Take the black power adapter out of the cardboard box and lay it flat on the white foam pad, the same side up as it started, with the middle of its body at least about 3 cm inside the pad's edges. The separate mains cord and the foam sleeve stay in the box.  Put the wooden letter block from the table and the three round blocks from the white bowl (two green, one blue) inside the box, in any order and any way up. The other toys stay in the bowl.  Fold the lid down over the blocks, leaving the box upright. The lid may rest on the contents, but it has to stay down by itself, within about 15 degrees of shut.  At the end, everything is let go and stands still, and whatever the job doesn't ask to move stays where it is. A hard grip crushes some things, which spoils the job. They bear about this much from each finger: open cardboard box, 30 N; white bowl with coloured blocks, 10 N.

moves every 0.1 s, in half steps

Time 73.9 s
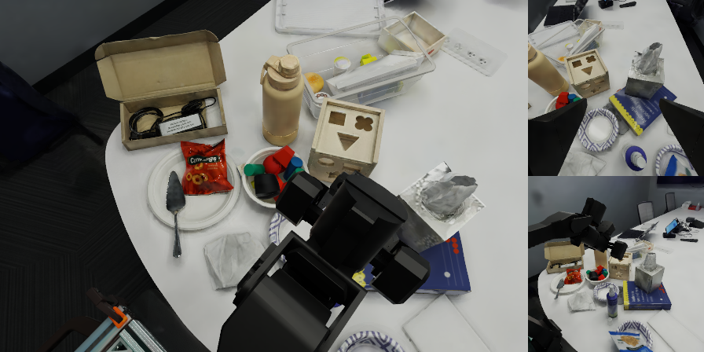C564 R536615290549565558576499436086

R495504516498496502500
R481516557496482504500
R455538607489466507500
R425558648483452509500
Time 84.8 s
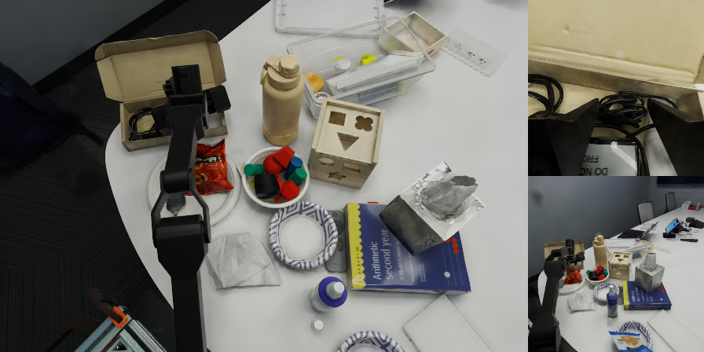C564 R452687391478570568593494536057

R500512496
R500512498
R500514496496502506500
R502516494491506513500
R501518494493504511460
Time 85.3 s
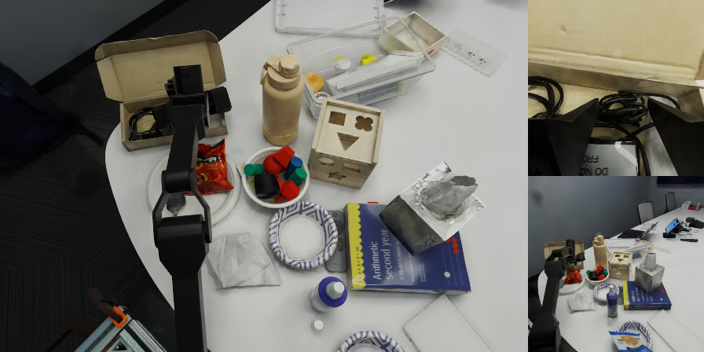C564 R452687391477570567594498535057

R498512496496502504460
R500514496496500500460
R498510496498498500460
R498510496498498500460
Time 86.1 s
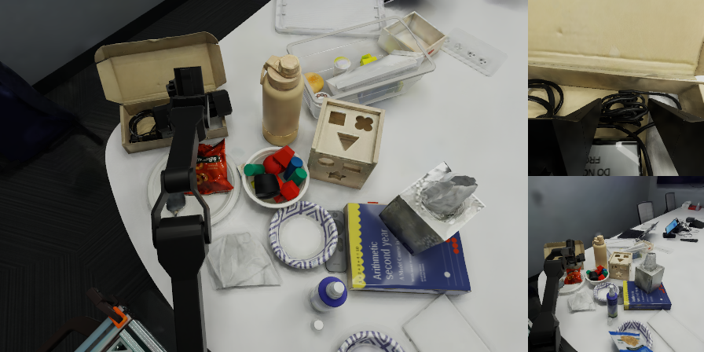C564 R453687389478571567595501531051

R503506486498506500490
R503504488
R503504488498504500490
R501506492498502500514
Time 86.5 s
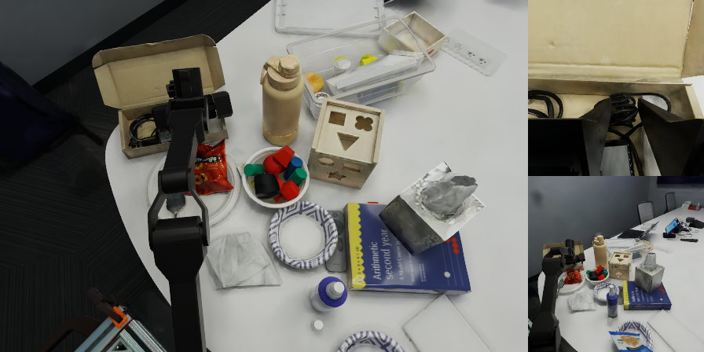C564 R454685388480570568596500528029

R499512494498500500530
R497514494496500500529
R497510494496500500508
R496506496
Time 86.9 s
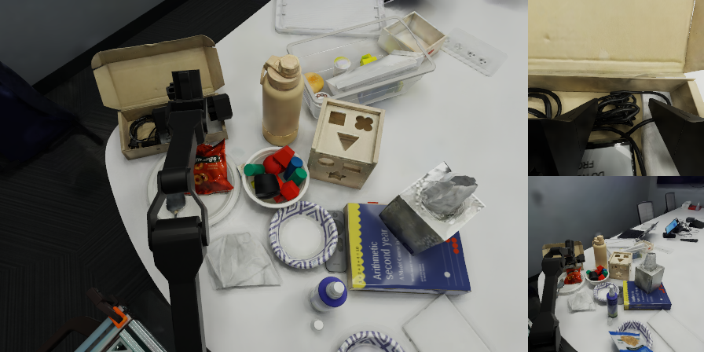C564 R454687387480571567596500528060

R500506498
hold
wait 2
R500496500493500491506
R500490500488502481506
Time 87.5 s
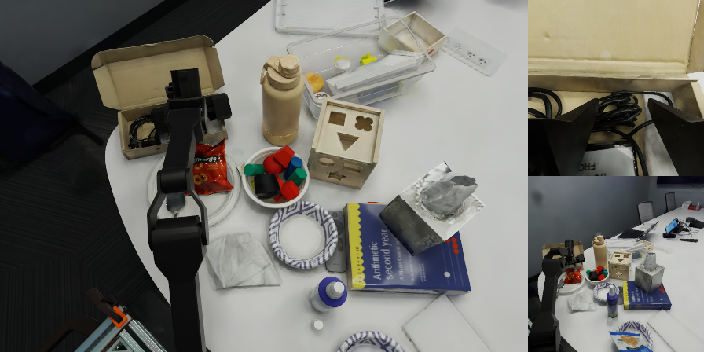C564 R453687387483574565596498528060

R502488502491502485500
R500494500497502494500
R500494502
R500492504
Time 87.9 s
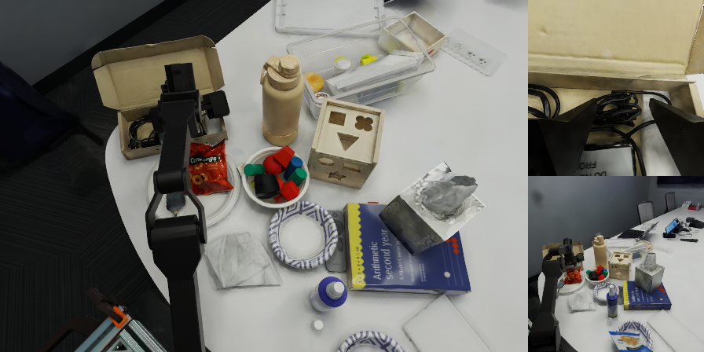C564 R454687386487577562596494527062

R500496504
R500494502
R500494502
R500496502
R500496502
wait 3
R498500496498494502500
R499500492496490502500
R499502490496490502500
R501500490496490500500
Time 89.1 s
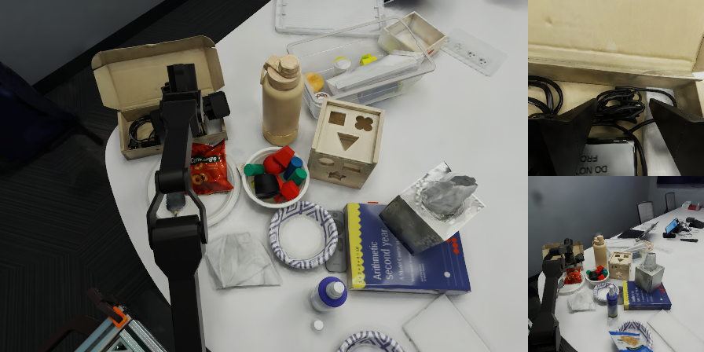C564 R453688385484579559595495532062

R501498492496490502500
R501498494496492502500
R500502496
R500504500
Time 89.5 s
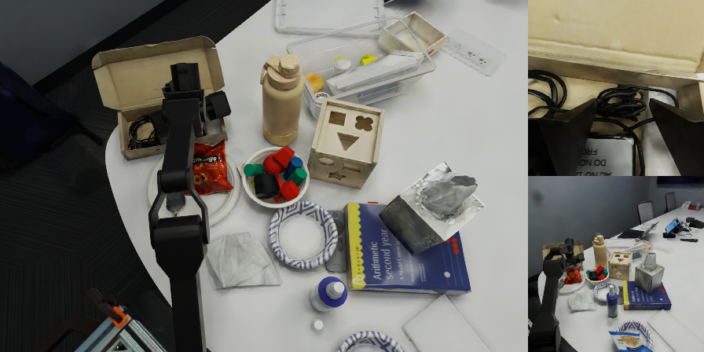C564 R453688384480580557593497537062

R502508500
R502510500
R502512500
R502512500
R502514498
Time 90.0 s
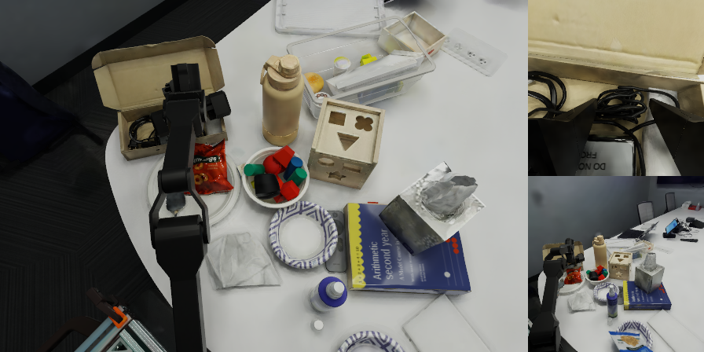C564 R453688384479579558593497537062

R502512498
R502510496
R502508496498500500460
R502512496498500500460
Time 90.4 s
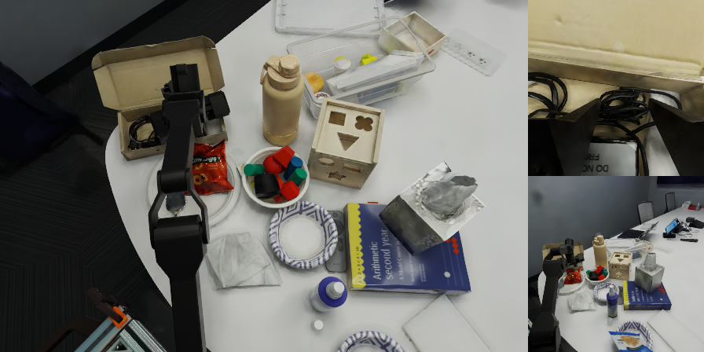C564 R452688384479579558593497537054

R504510496498502498460
R504508496498502500460
R504510498498500500460
R504510498
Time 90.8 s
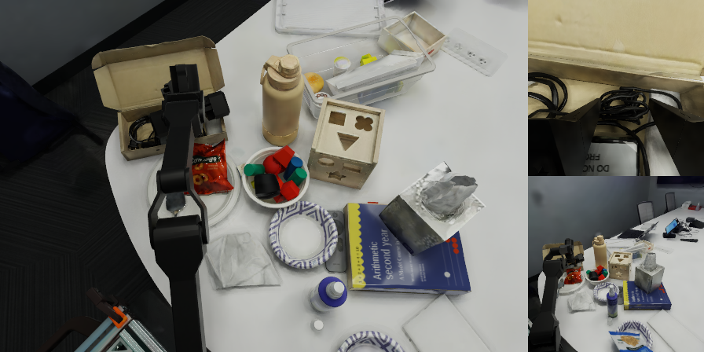C564 R452688384479579558593497537053

R504506498
R504508496
R504510496
R504508496
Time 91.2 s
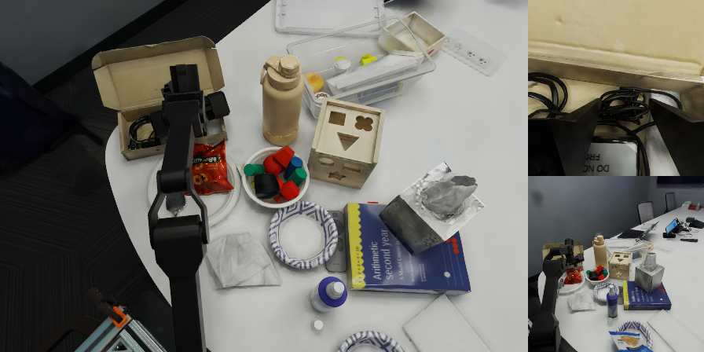C564 R452688384479578558593497537053

R504508498
R504510496
R504506498
R504508498
R504508498
R504508498
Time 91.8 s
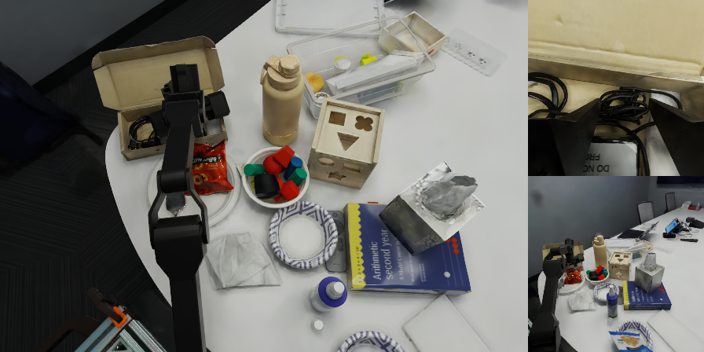C564 R452688384479579558593497537053

R504508496
R504508496
R504508498
R502496498508502501490
R502484498518502502490
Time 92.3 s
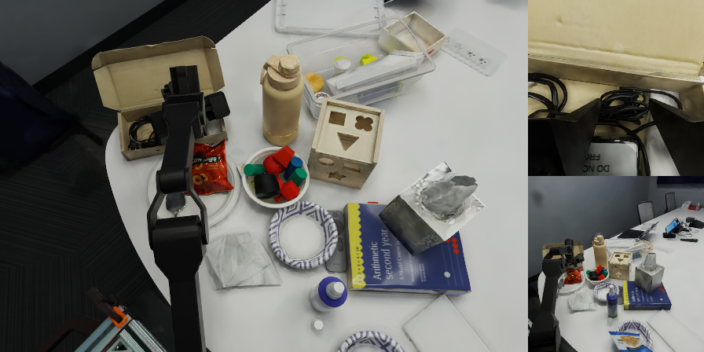C564 R452687384479576561593497536053

R502480500518500500490
R502478502516500497490
R502472502518500496490
R504474502516500495490
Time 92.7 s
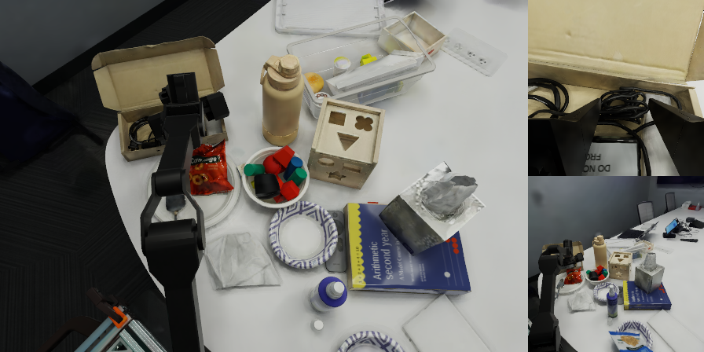C564 R452685384480570568593492536052

R510476505515500487490
R517470507516500479490
R515474507514500481490
R514470505514500479460
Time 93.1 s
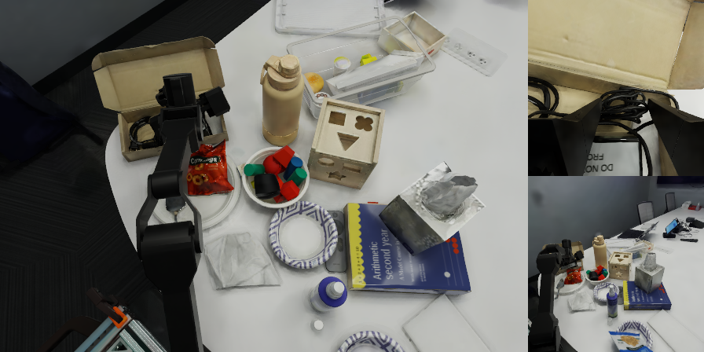C564 R454681385487566574591478535050

R514466505516500475460
R511468507516500479460
R512470503519498486490
R512468499527494488490
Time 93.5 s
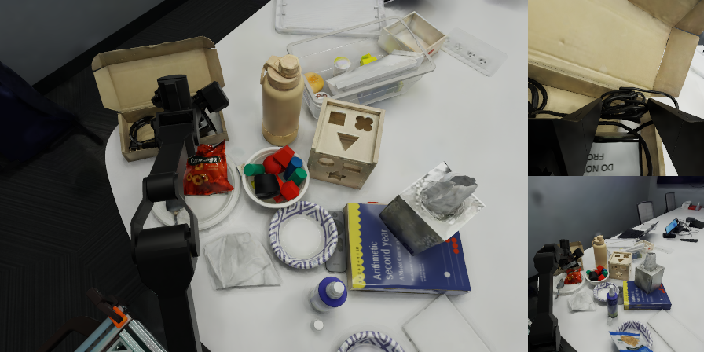C564 R456677386494559580587463533050

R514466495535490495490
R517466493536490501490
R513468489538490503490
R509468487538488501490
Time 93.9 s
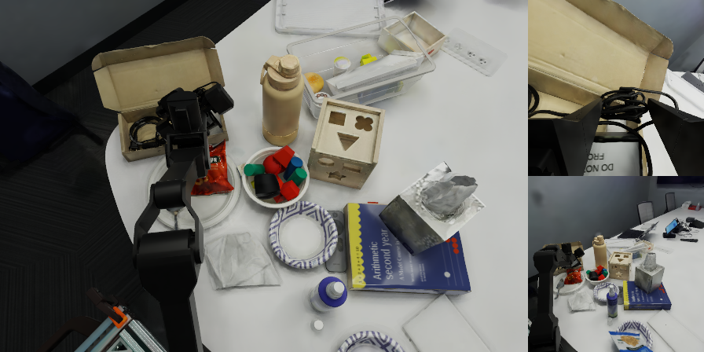C564 R459671384488535593584454528043

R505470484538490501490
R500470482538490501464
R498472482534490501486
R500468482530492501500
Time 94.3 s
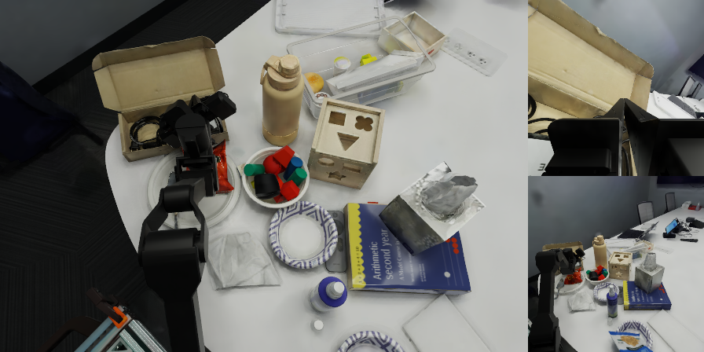C564 R459665381482512598583448522000

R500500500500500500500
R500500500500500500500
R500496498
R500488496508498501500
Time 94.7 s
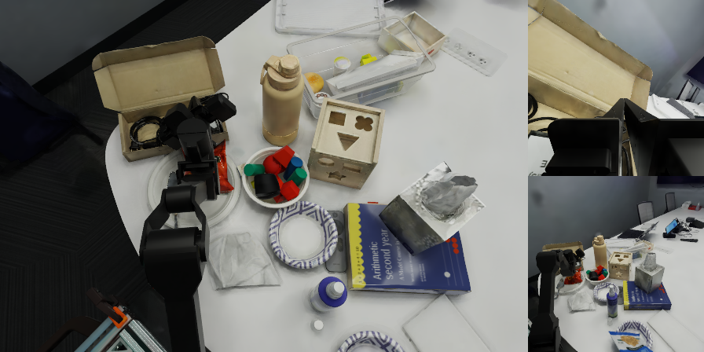C564 R459666381481510598582448522000

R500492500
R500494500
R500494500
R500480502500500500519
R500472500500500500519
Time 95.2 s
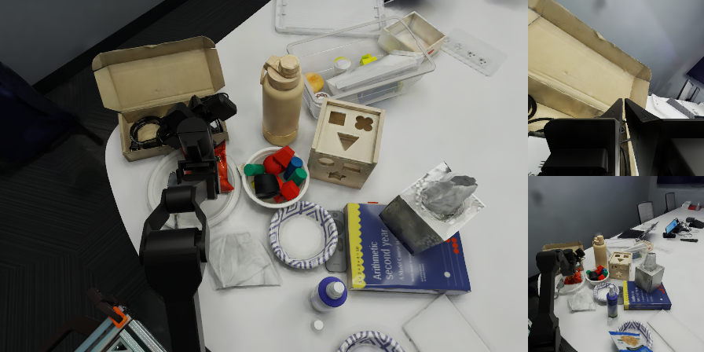C564 R459664381481510598582448522012

R500474500502500500516
R504492502488502503506
R505504506473504506508
R507508509465506507515
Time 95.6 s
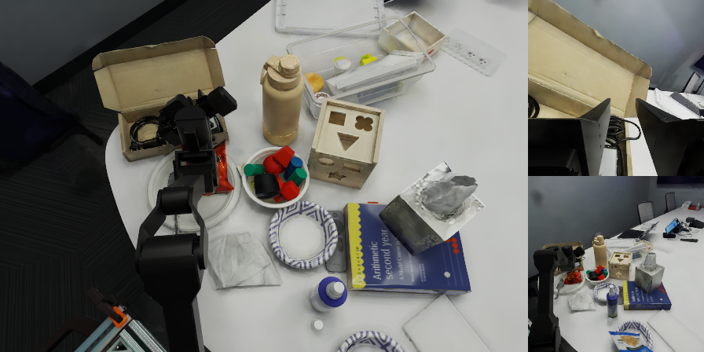C564 R460664382482521596584452526030

R507514509465506507507
R503510506478504504506
R503508506480504504508
R503508506477504506508
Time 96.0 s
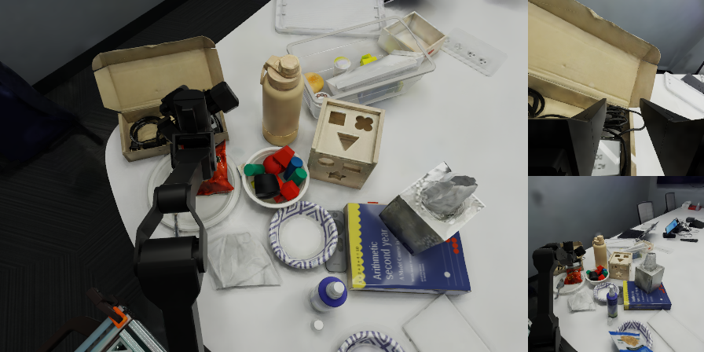C564 R461666383485538591586460531042

R505510506477504506506
R506510504479504506508
R506510504480504504508
R504510504480504504505
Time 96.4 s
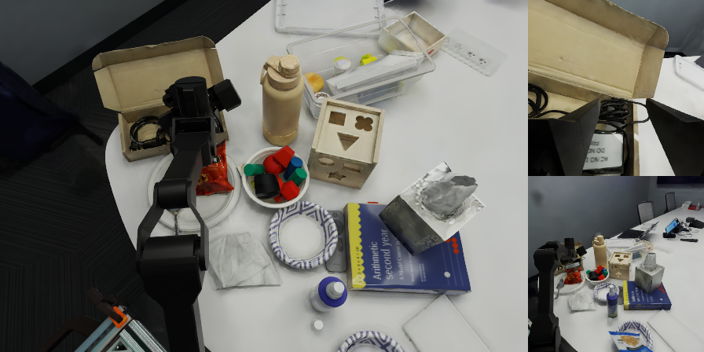C564 R462669383486551585589469534054

R501506506484502503500
R504506504486502503508
R504506504486502503509
R504506504486502503506
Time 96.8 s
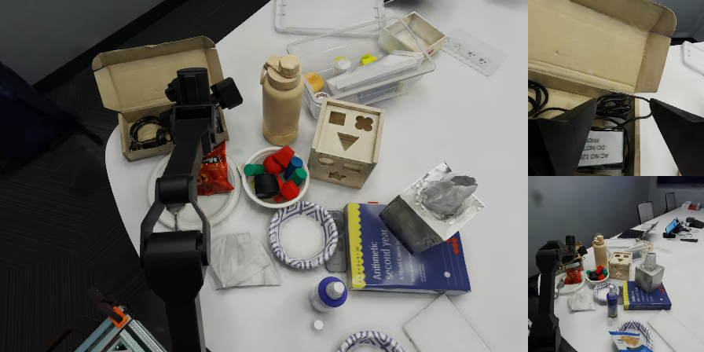C564 R463671384487560579590474535062

R502506504486504505500
R502506502488504505500
R500504502492502503500
R502504502492500501508
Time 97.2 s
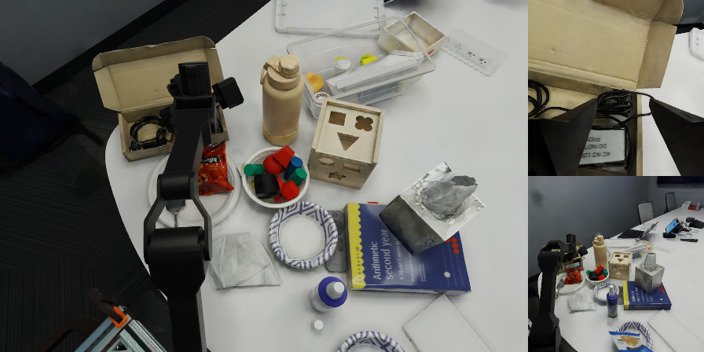C564 R463673384487566574591479535062

R502504502488502503508
R506506502486502503506
R504504504486502503500
R504504504486502503500
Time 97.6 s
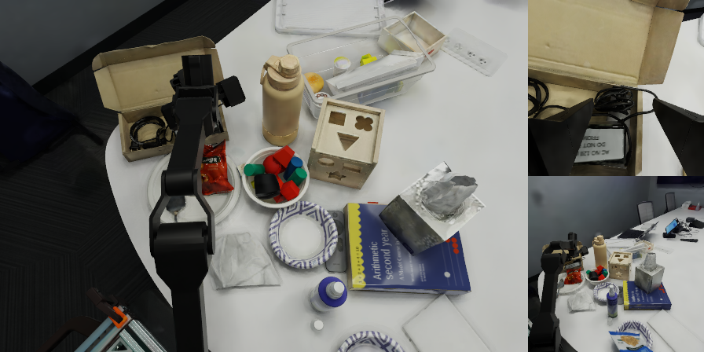C564 R464674385487573567592484536070

R502504502492502503500
hold
hold
hold
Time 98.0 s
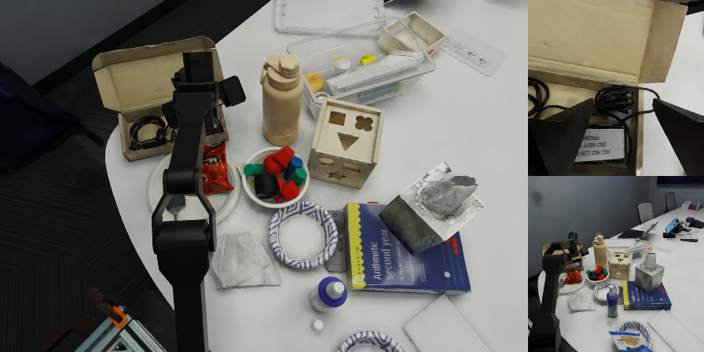C564 R464675385486574565592486536070

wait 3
R498504504501504494493
R491510507501506492493
R489514507501506490500
R491512507501506492500
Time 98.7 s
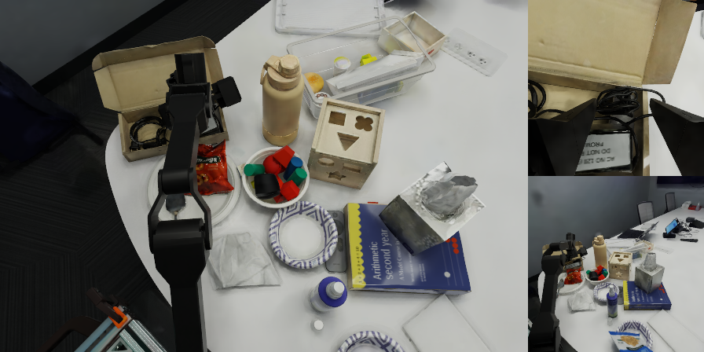C564 R462676386491575566592482534063

R495510508503506492500
R496504506502504496500
R498506502
R502510502
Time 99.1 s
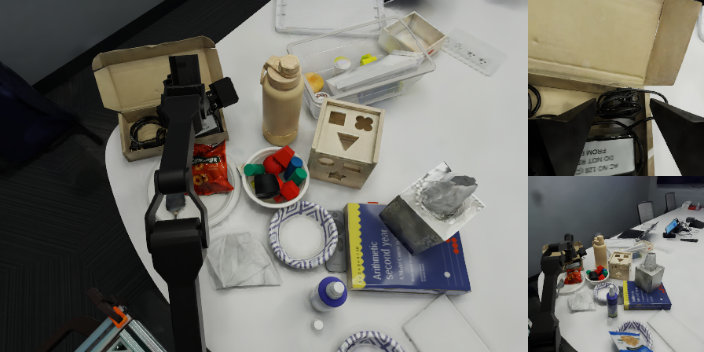C564 R462678387495574567592478531063

R500512502
R500510502
R500508504
R500506504
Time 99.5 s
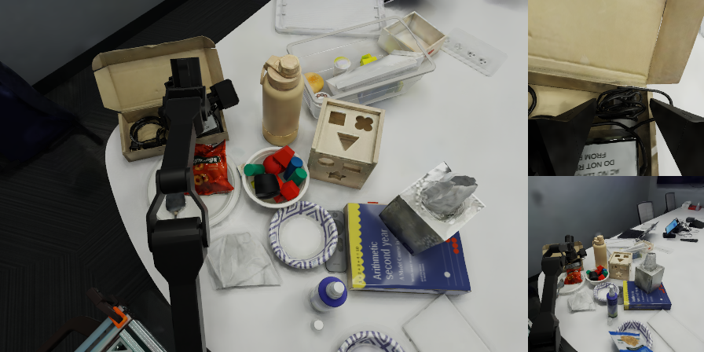C564 R462680387495574567593478531063

R500506504
R500508502
R500506502
R500510502
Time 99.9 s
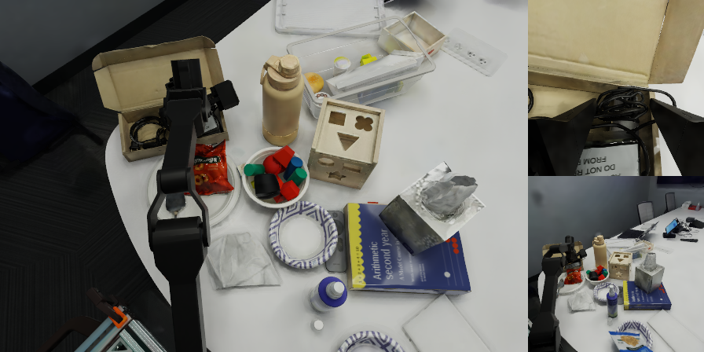C564 R462681388495574567593478531063

R498510502
R498506504
R498510502
R498512500
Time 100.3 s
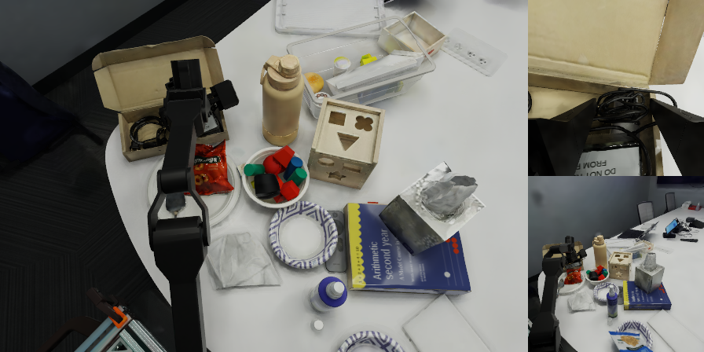C564 R461682388495574568593478531063

R500510500
R500510498
R500508498
R500510498
R500508498
R500506498
R498506498
R498508498
R498506498
R500508498
R500508498
R498506498
R500506498
R498504500
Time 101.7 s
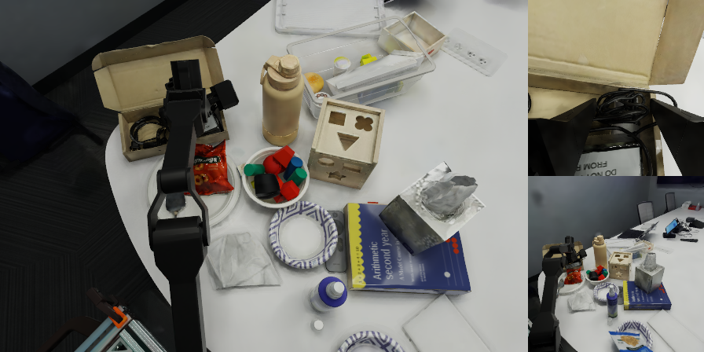C564 R461682389496573568593477530063

R500506498
R502494498
R500482498
R500484498
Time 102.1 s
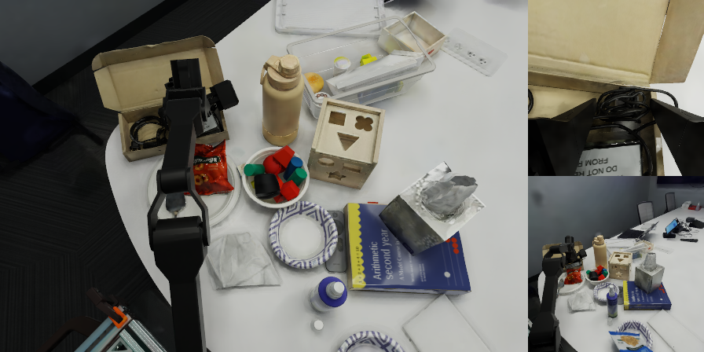C564 R461682388495574567593478531063

R496486500501506506500
R498488500501512512500
R498492500501508508500
R500498500
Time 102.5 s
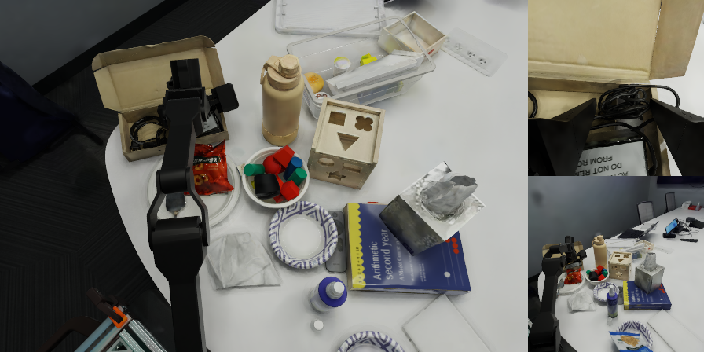C564 R461682387495575566595483525063

R498498502
R498496502
R496498502
R498502502
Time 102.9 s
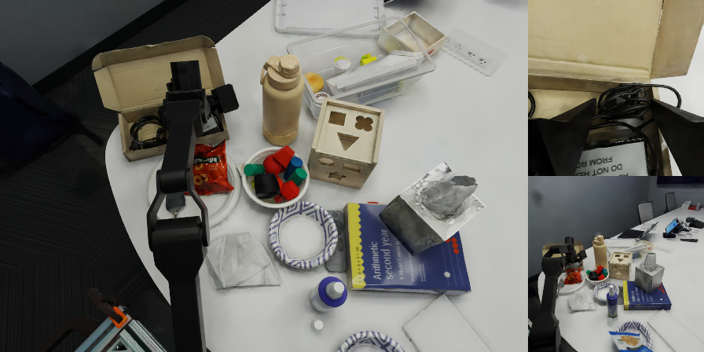C564 R461683387496574567595482526063

R498502502
R498502502
R500506502
hold
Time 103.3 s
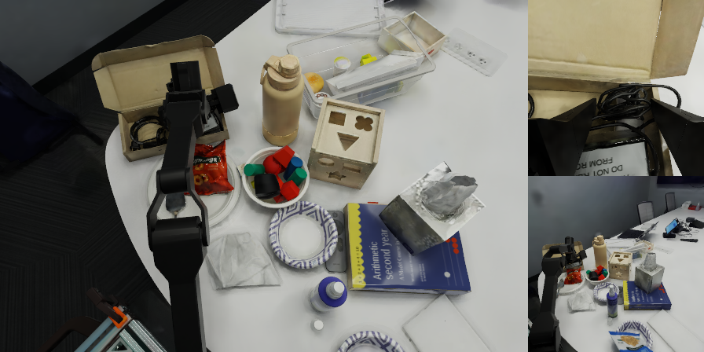C564 R461683388496574567595482526063

R502498500
hold
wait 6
R502502500500502496500
R500502502503502492500
